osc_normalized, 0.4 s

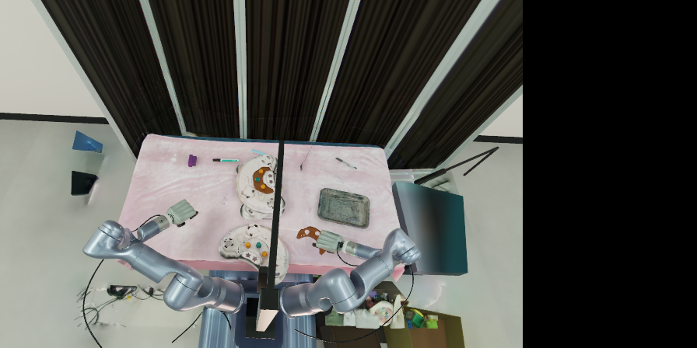R 262 -278 46, -20 6 -98, 32 95 0, 34, tips -21 93 121, -37 124 139, -40 79 98, -50 82 79, -68 78 74. L 326 337 154, 0 0 -100, 70 -71 0, 25, tips -10 92 115, 6 118 139, 15 78 86, 28 81 72, 46 79 68. Camera -146 24 1382, 51 0 -86, 4 -100 3

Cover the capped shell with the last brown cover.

[-0.083, 0.337, 0.080, 0.007, 0.001, 0.039, 0.70, 0.000, 0.000, 0.000, 0.000, 0.000, 0.000, 0.000, 0.000, 0.000, 0.000, 0.000, 0.000, 0.000, 0.000, 0.000, 0.000, 0.000, 0.000, 0.000, 0.000, 0.000, 0.42, 0.000, 0.000, 0.000, 0.000, 0.000, 0.000, 0.000, 0.000, 0.000, 0.000, 0.000, 0.000, 0.000, 0.000, 0.000]
